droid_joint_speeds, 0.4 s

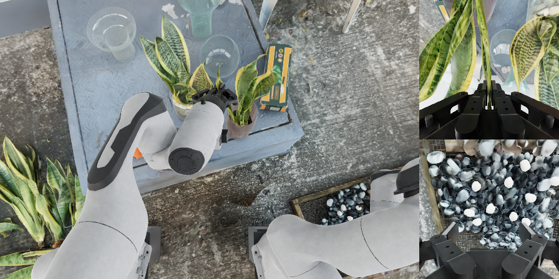R joints -59 41 -8 -138 37 171 -73, 114 -670 181, -3 10 -99, -96 -28 0, 85. L joints 15 -25 -47 -147 38 181 60, 469 -63 656, 77 -22 -60, 11 97 -21, 5. Camera 113 -47 1406, 26 2 -96, 0 -100 -2

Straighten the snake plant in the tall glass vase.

[0.00, 0.00, 0.00, 0.00, 0.00, 0.00, 0.00, 0.00, 0.14, -0.10, -0.10, -0.09, -0.03, 0.22, 0.03, 1.00]
